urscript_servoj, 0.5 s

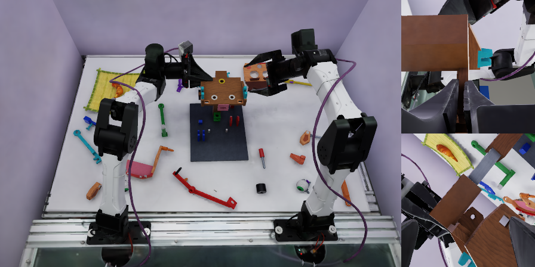R joints 5 111 108 -54 -33 78, 452 -136 234, 39 59 -70, -75 -24 -62, 81. L joints -15 127 95 32 75 -89, 446 8 239, 1 -100 0, 0 0 100, 8. Camera -164 54 954, 49 -2 -87, -2 -100 1
servoj([0.0945, 1.9294, 1.8803, -0.9356, -0.5774, 1.3668]) # right
rq_move(2) # right
servoj([-0.2608, 2.2229, 1.6612, 0.5646, 1.3016, -1.5588]) # left
rq_move(230) # left

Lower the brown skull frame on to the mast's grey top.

rq_move(0) # right
servoj([-0.2581, 2.2297, 1.6222, 0.6157, 1.2962, -1.5617]) # left
rq_move(255) # left
